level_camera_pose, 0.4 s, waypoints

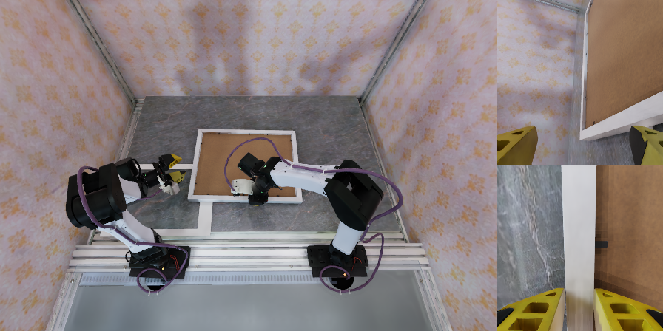R 21 820 319, -21 98 1, 4 0 100, 18. L -259 759 423, 82 15 55, 2 96 -30, 64. Camera 852, 0 87 49, 100 0 0
R505705330479598501504500600018 L435690356582515555502596470064

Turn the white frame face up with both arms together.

R506703329480598496503505600000 L435690356582515555502596470065
